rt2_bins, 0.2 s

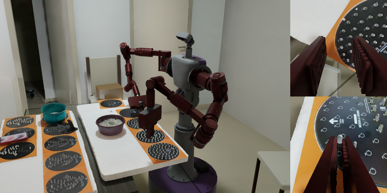R 303 -88 29, -1 80 -60, 100 1 0, 4. L 442 404 132, 0 0 -100, -81 -58 0, 24. Camera 912 1606 832, -32 -88 -34, -94 34 0

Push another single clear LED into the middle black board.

0 127 126 127 126 128 128 255 128 128 128 128 128 128 190
